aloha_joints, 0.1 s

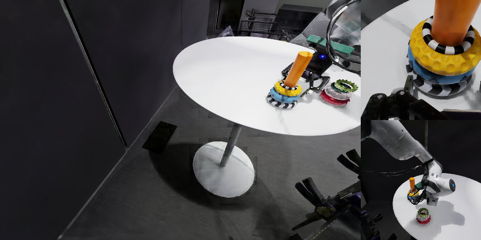R joints -20 42 -4 -102 47 106 33, 551 -65 31, -8 76 -64, 100 9 0, 88. Camera 272 544 403, 63 -30 -72, -43 -90 0
[-0.353, 0.729, -0.065, -1.776, 0.820, 1.857, 0.569, 1.00]

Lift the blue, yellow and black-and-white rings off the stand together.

[-0.333, 0.693, -0.064, -1.834, 0.837, 1.890, 0.568, 1.00]
